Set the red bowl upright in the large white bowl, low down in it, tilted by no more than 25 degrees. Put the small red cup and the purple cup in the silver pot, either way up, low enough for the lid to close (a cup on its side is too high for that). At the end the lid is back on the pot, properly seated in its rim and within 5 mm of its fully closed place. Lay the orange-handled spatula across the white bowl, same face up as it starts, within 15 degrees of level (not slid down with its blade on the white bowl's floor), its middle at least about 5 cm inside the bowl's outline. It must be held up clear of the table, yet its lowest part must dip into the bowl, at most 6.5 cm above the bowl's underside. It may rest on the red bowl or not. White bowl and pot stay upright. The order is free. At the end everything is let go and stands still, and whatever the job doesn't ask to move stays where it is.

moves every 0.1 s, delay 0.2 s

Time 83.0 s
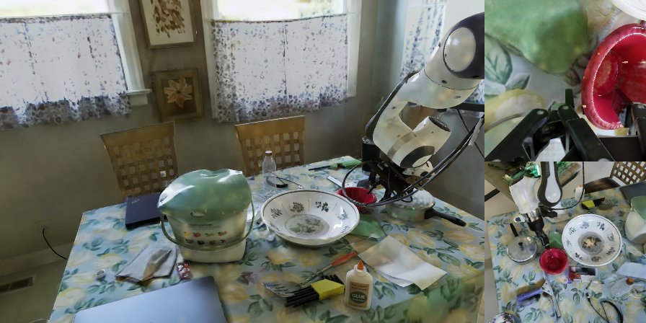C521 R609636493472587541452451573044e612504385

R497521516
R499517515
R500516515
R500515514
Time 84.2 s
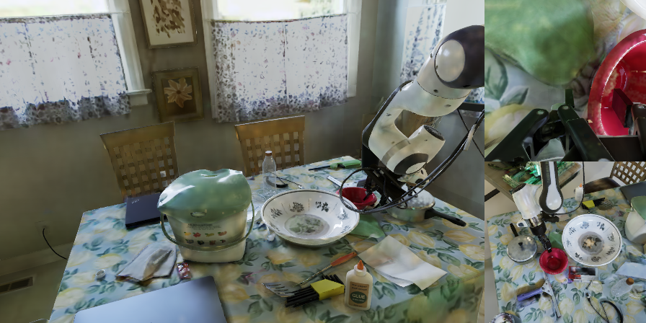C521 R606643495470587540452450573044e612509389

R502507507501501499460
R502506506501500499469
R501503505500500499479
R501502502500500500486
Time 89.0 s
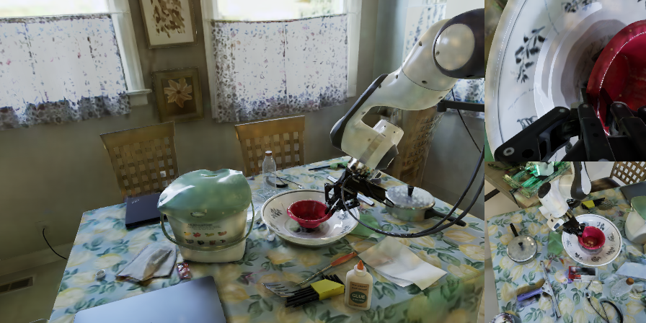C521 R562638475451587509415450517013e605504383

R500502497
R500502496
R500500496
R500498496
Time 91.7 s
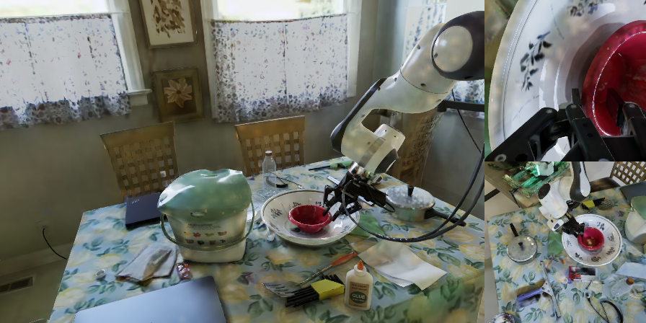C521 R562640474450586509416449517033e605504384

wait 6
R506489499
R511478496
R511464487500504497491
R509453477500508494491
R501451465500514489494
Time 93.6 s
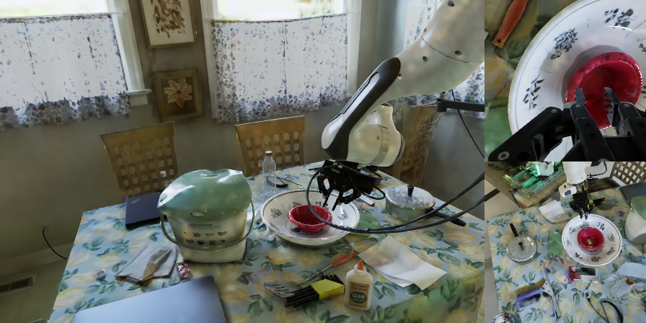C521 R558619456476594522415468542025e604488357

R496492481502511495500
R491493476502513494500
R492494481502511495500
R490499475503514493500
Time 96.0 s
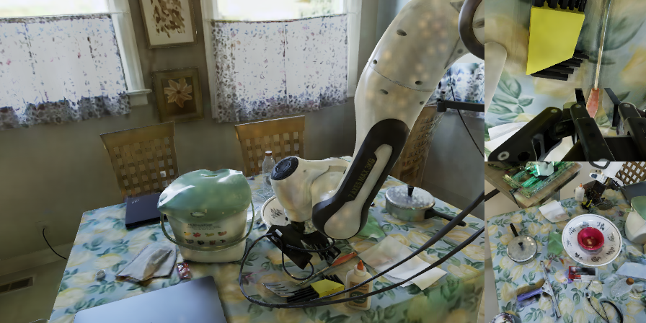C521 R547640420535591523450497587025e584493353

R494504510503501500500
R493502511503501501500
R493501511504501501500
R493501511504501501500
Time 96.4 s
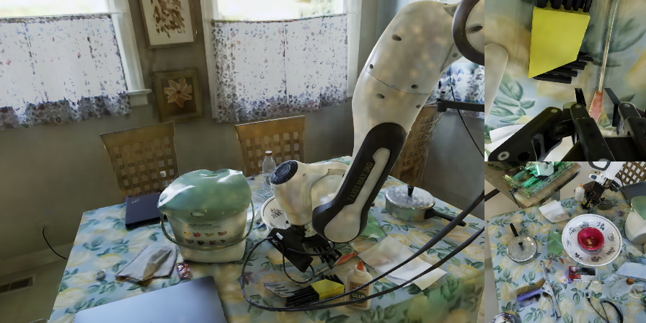C521 R548642420536591523450498587025e583494354

R494501510503501501500
R495501510503500500500
R497501507
R498500504
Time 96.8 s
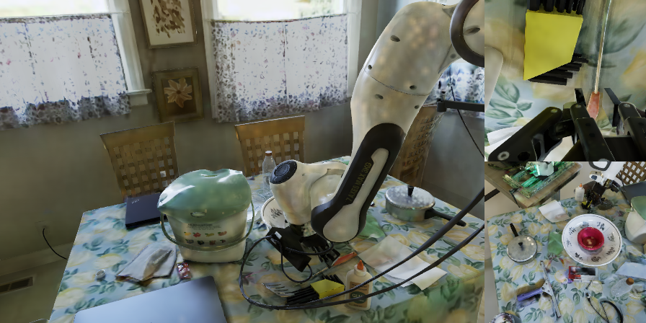C521 R547642421535591523451496587025e582494354

hold
hold
hold
hold
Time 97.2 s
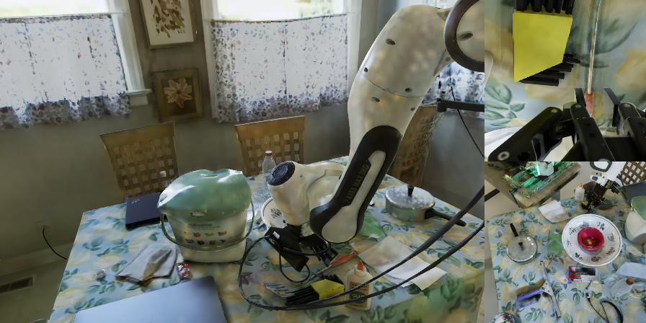C521 R546643423535590525451495587025e581495354

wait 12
R502507503
R503512506
R503515507500499500500
R503519508
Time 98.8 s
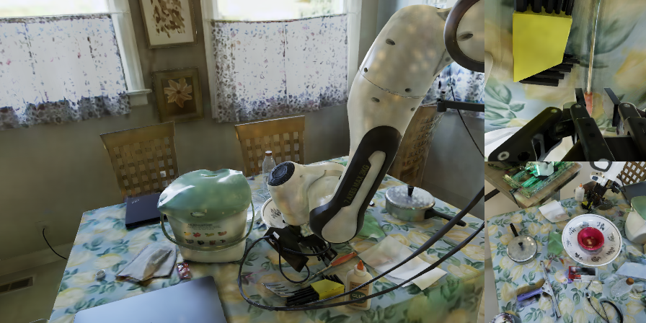C521 R546643423535590525451495587025e581495354

R502521508
R502521508500498501500
R501520508
R501518508
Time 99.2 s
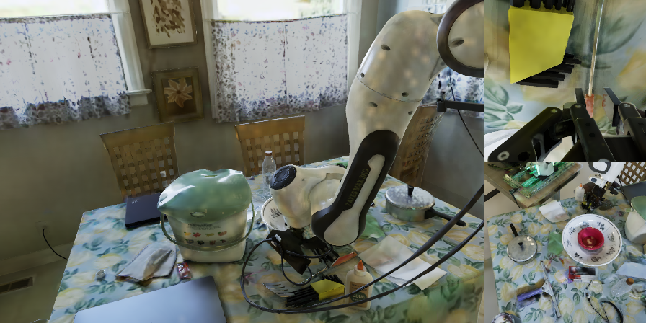C521 R548645424536590526450495586025e580496355

R501516507
R501513505
R501511502
R500509502
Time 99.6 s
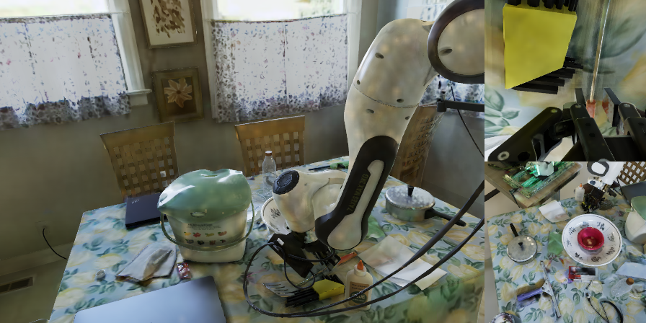C521 R549648424535590526449495586025e578498357

R500508502
R500507502
R500507502
R500507502
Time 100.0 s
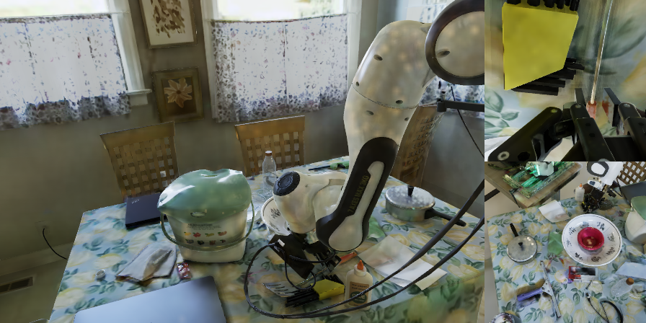C521 R549649425535590526449495586025e578498357

R500507501
R500506501500500500475
R500503501500500500475
R499501501500500500478
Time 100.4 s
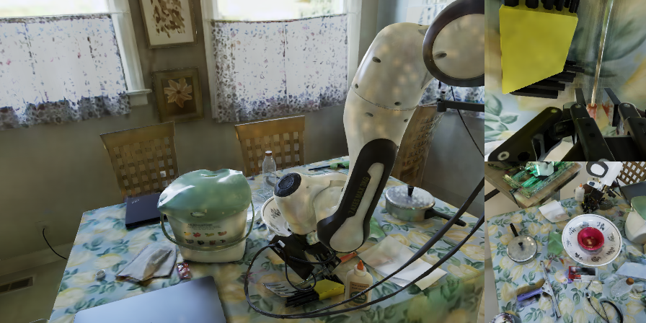C521 R549650425534590526449495586024e577499357

R498499501500500500488
R498499501
R498499501
R498499501
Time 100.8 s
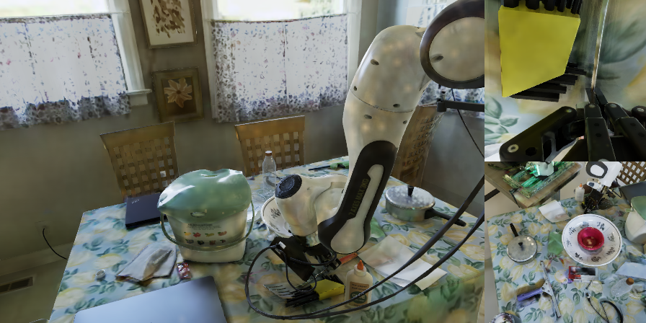C521 R549651425534590526449495586004e577499358

R498499501
hold
hold
hold
hold
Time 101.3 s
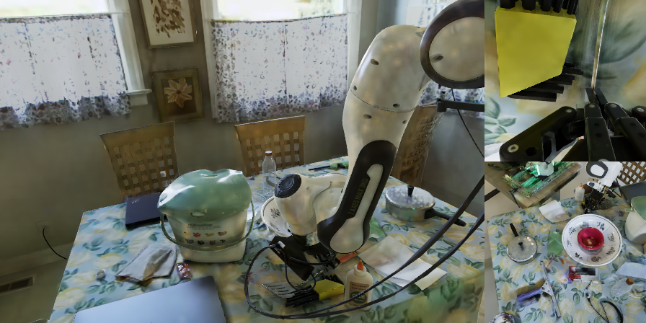C521 R549651425534590526449494586004e577499358

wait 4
R496496499500504499497
R492493497500508499497
R491485496500508500497
R493478496500506501497
R498468495500504501497
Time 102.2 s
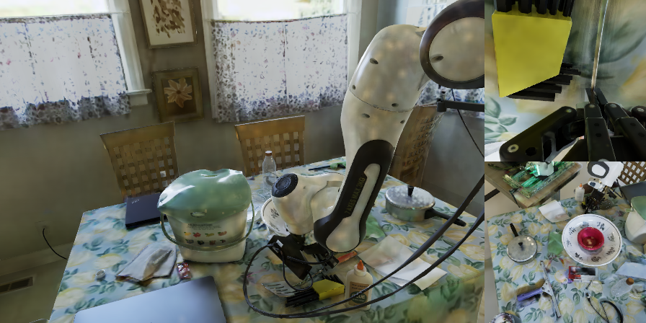C521 R548650425536590526451495587004e577499358

R502457492499503501497
R504448490
R504443487
R505447484
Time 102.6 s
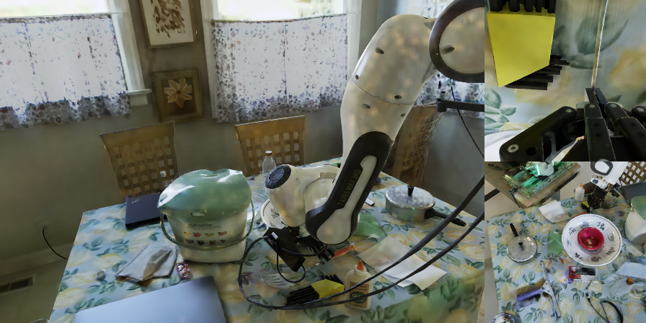C521 R546643426537589525454494589004e580497356

R507454482
R507470482497500502497
R506483483497500501497
R505493485
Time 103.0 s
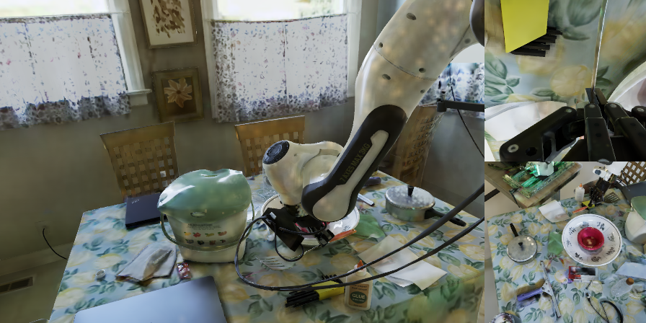C521 R546629426537589526455493589004e587491352

R504497486
R503498487
R502498488
R502497490
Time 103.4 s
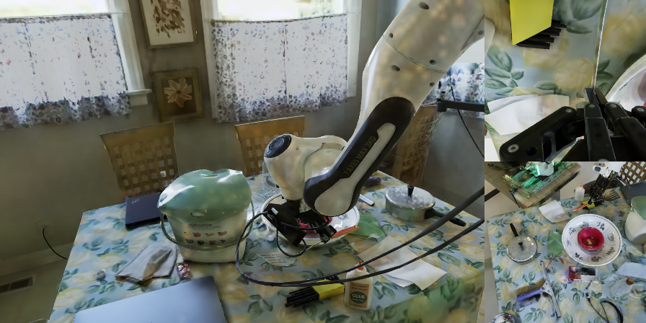C521 R547627425537589525455494589004e590489350

R502496493
R502496497
R502497500
R502499501
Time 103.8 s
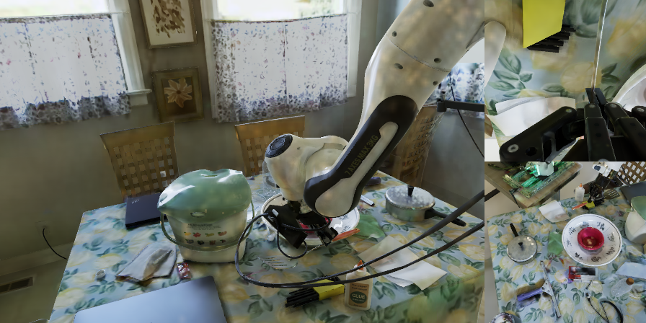C521 R547627422537590523455495589004e591489349

hold
R500502501
R499502501
R498501501
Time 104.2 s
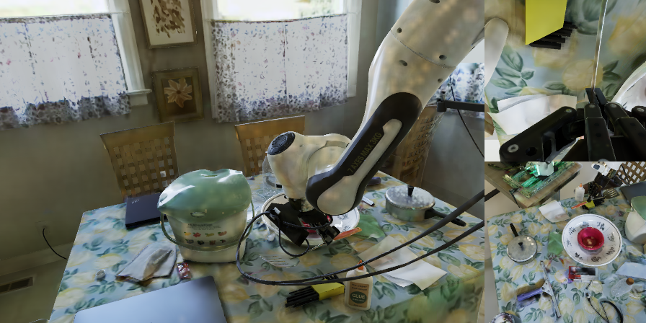C521 R548626422537590523455495589004e592488349

R498501502
R498501502
R499501502
R499501502
R499501502
R499501502
R499501502
R499501502
R499501502
R499501502
R501495511
R504489520501499500497
R508484531
R511481538
R514482543501498499497
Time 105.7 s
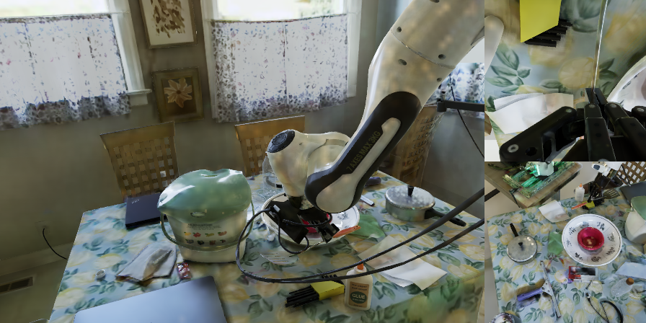C521 R548625425536590524455495589004e592488349

R515485544
R514491545500498497497
R514497545500498497497
R513502546500498497497
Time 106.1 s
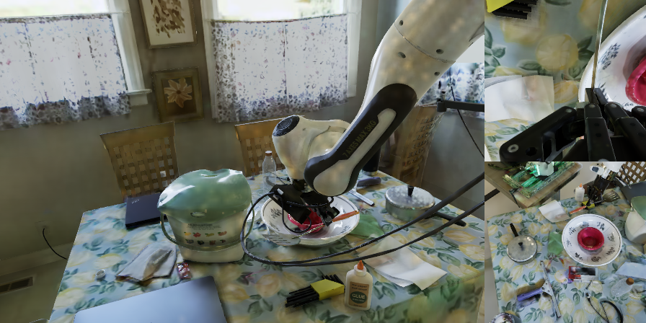C521 R552619437535590525454493589004e593488351

R512505546500498497497
R510507547500498498497
R509507548501497499497
R508508549
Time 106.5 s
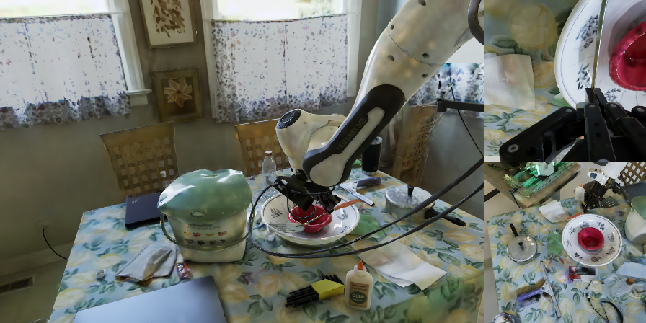C521 R557618450537589526453494588004e591491356

R509508549
R509507549500498500497
R509507549
R508508549500497499497
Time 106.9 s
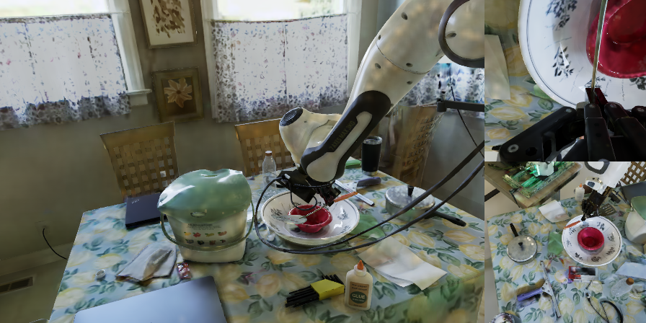C521 R561619463538588527451494587004e588495362

R508509549
R506517545
R503522539
R501524532
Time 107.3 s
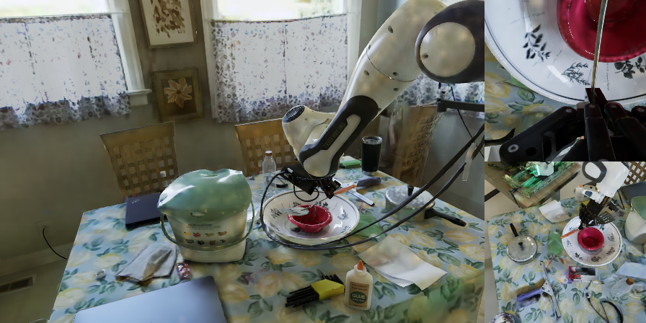C521 R564620476538588528450494586004e585500368

R498526522
R497525514
R496522509
R496519505
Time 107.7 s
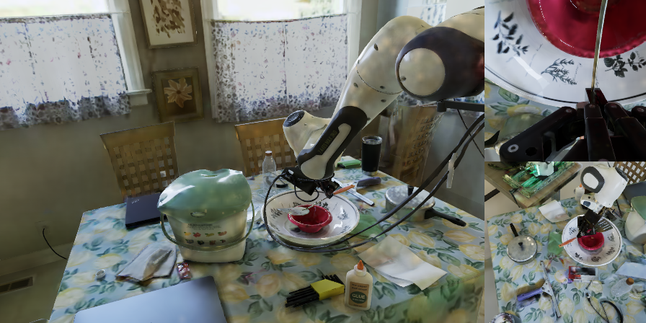C521 R566626484539588528450495586004e583506374

R497515504
R497512503
R498511501
R498511500
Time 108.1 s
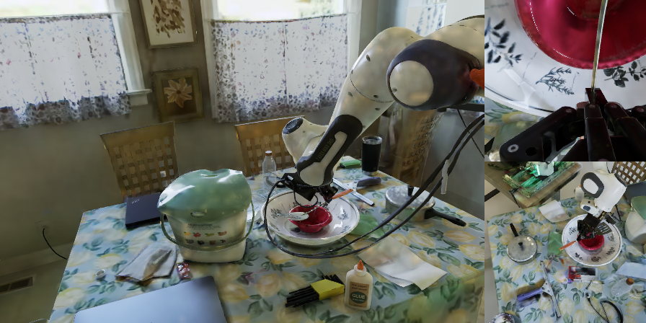C521 R566631486539587528449495586004e581509376

R499512498
R499510498
R499508498
R499506499
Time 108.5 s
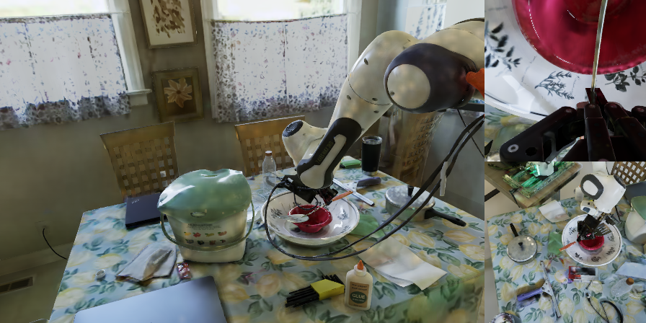C521 R566633486539587529448495586004e580510377

R499504499
R499504498
R499503498
R499502497
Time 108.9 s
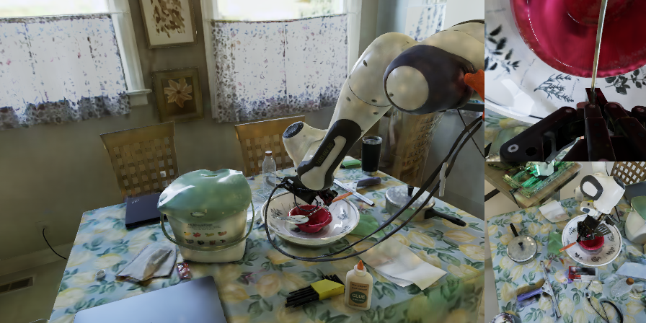C521 R566634486539588529448495585004e580511377

R499501497
R500500498
hold
hold
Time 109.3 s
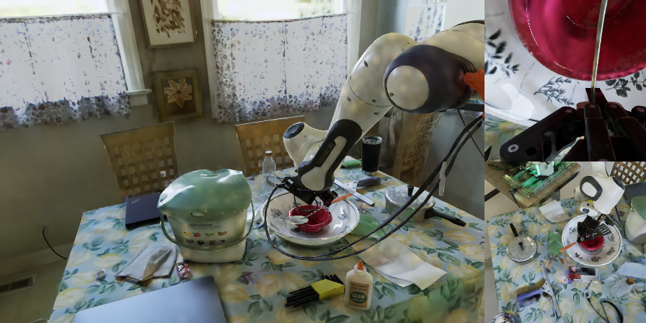C521 R566635486538588528449494586004e580511377

hold
R501499499501499500519
R501499499501499500519
R501499499501499500517
R502498499500500499507
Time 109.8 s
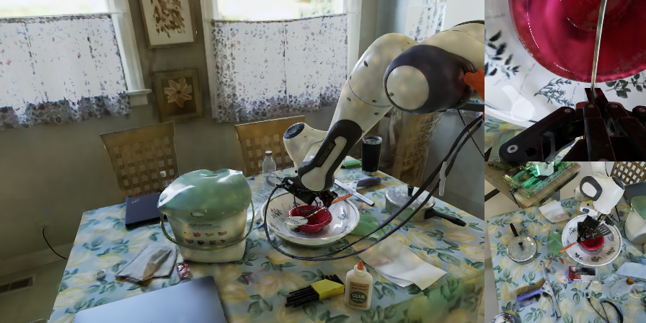C521 R565635486537588529449494586010e580511377

R502497500
R502497500
R502497500
R502497499
R502498499
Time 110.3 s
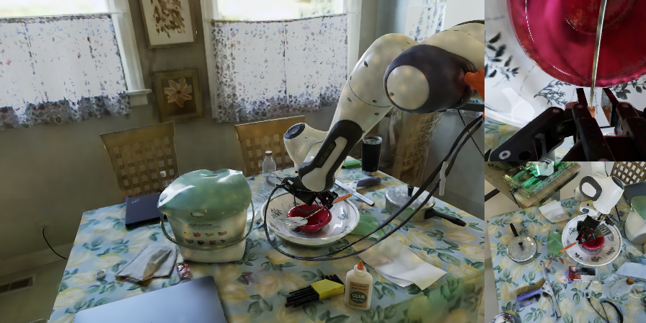C521 R565635486537588529449494586022e580511377

R501499499
R501499499
R501483498
R501467498
